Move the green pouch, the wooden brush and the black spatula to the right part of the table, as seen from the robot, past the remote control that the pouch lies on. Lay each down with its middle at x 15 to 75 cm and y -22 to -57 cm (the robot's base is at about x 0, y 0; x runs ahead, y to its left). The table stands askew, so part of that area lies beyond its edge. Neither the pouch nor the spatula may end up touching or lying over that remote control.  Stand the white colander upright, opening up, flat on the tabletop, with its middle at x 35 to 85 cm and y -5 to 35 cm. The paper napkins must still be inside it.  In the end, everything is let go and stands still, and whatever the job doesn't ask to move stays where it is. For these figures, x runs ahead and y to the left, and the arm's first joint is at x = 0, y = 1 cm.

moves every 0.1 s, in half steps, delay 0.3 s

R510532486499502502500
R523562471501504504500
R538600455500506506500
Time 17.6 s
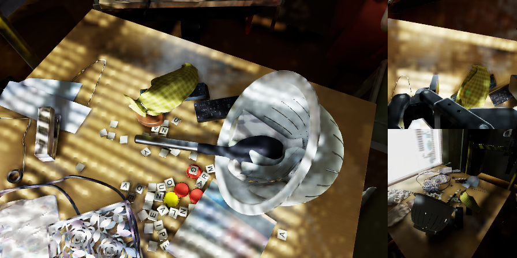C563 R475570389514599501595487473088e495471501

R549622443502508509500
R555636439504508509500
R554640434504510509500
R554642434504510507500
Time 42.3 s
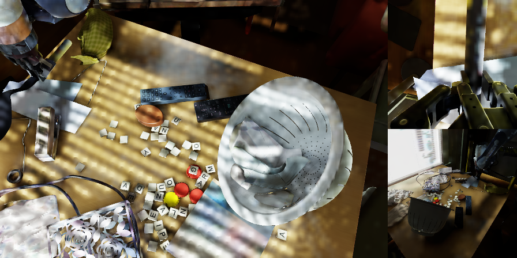C563 R398631354477597509591525466022e473489408

R498508499
R498502499498504499530
R500502500498504499530
R500500500498504499530
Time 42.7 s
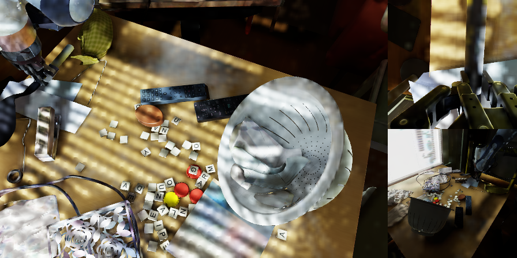C563 R397635354477597510591525466022e472491405

R501502502498504499521
R501502502498504499512
hold
hold
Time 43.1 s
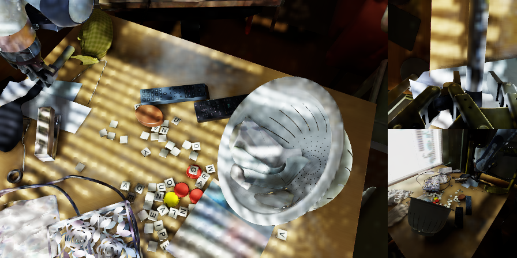C563 R397635353477597509591525466045e472492405

hold
hold
hold
hold
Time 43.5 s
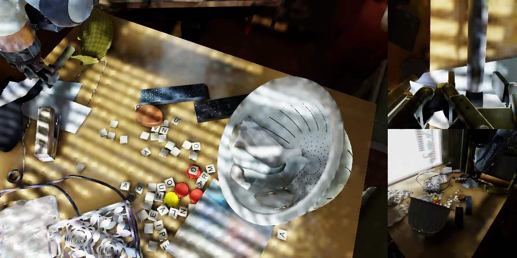C563 R397635354477597509590525464052e472492405

hold
hold
hold
hold
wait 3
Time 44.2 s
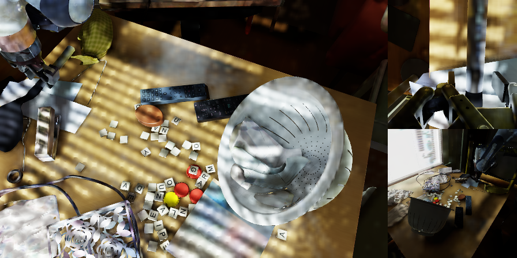C563 R397635354477597509590525464052e472492405

hold
R502462501
R502424501
R518386495501496498500
R539358494504492495500
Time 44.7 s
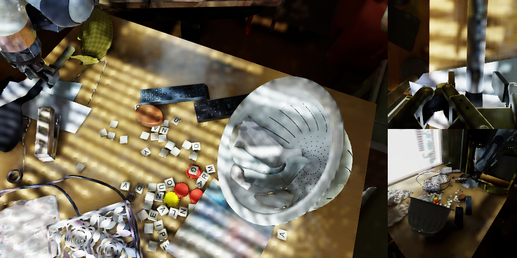C563 R397635354477597509590525464052e472491406

R583382484503482490509
R621416476504474487509
R645456470504466485514
R655482467505462483506
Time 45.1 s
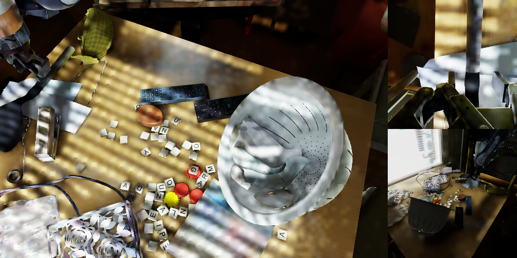C563 R399622350478597506591523464053e474485411

R652494464504460485512
R648494463502462484507
R646494460503462482513
R646492460501462482507
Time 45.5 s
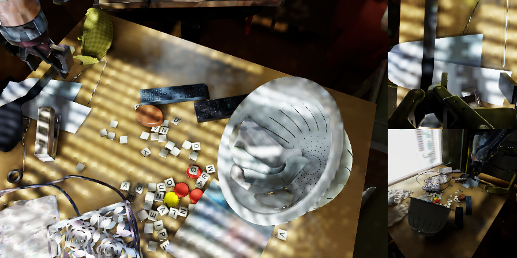C563 R420615343485599503596516477068e480478418

R645496458501464482511
R643504457502466484505
R638524460504472487506
R632542458503478490500
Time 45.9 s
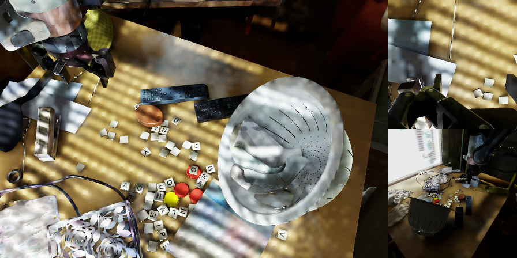C563 R443616335492600500599508494082e484477419

R608556462504486495500
R584562461503492497500
R545550467
R516532473
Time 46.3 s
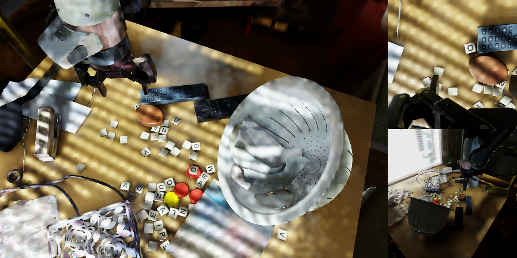C563 R465618330499600499600501506088e487477418

R498516479
R494508484
R494504486
R493504488
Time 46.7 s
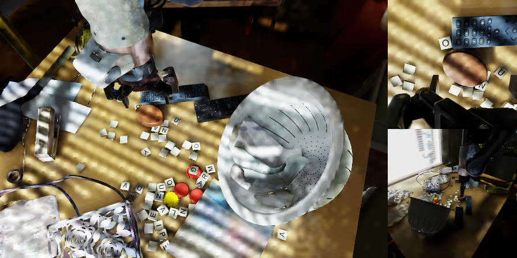C563 R474624328501600500600499509088e490480413

R494506490
R496506493
R499504498
hold
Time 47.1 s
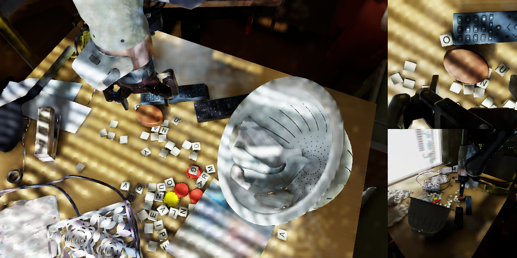C563 R473624326500600500600500509088e490481412

hold
R501498502
R503498503
R503498503
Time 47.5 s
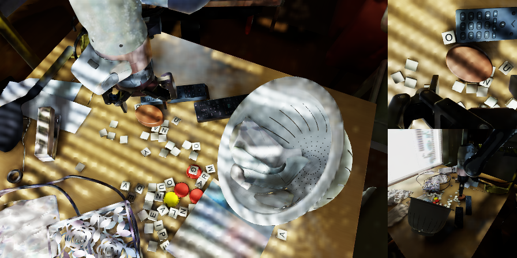C563 R473625325500600500600500508088e490482411

R501498502
hold
hold
hold
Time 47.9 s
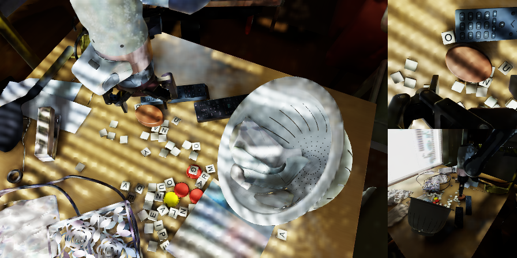C563 R473625325500600500600500508088e490482411

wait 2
R499516504
R496536505
R496550507
R495558505
R494558498
R495552495
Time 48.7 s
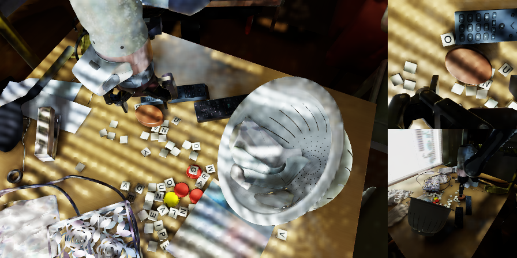C563 R473627326500600501600500508088e490483410

R496542491
R497532489496496501500
R499522487496496501500
R499514487494496498500
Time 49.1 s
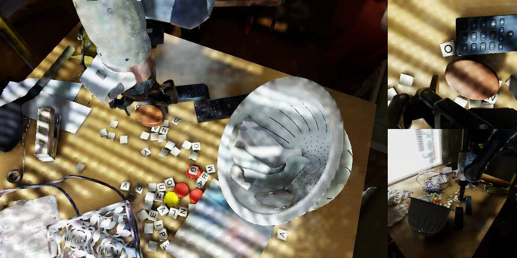C563 R472634328500600502600500507088e490486407

R501510490494496498460
R501508490494496498460
R500508492496496499460
R500508492496496499460
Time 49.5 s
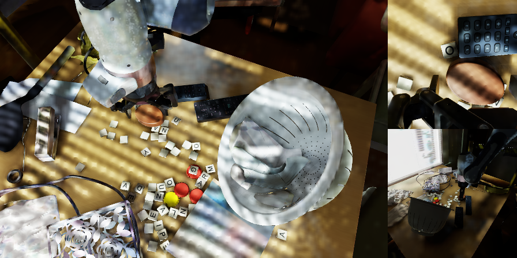C563 R472636328499600502600501507087e490487405

R500508494496496499460
R499508496498496499460
R499508498498498499460
R500508500
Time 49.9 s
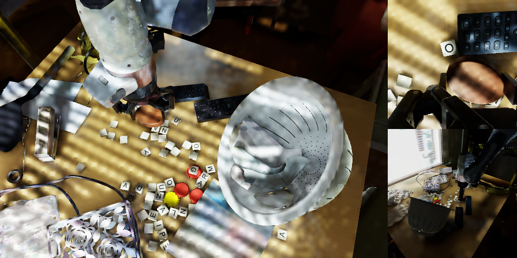C563 R472636327499600501600500507070e490487405

R499508502
R499508502
R499508502
R499492502
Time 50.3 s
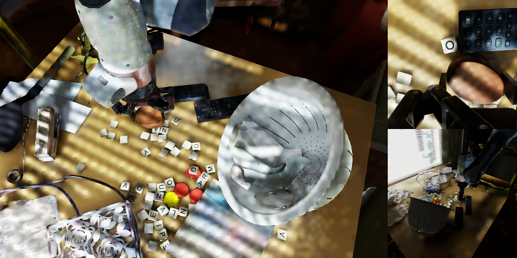C563 R472636326500600500600500508070e489487405

R499474504
R499446504
R499420504
R501406504
R499404512
R499424518
R498448522
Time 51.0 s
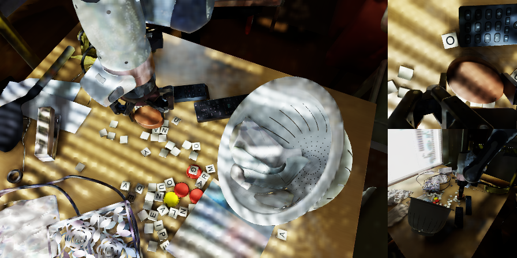C563 R472633325500600499600500508070e489486407

R497468526505498504490
R497478526505498504490
R495480526505498504490
R495478524505498504490
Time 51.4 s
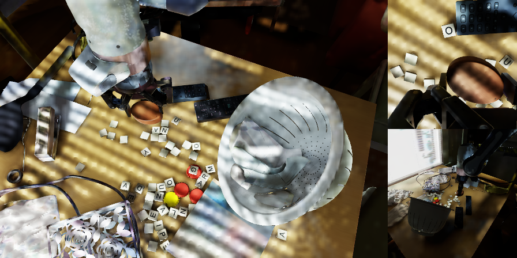C563 R473625323501600497600499508070e489482411

R497478520
R500480515
R502486509
R503496503
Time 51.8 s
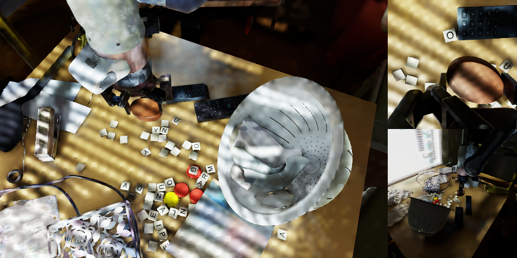C563 R472625325501600499600499509070e489482411

hold
R501506498
R499506498
R497504495
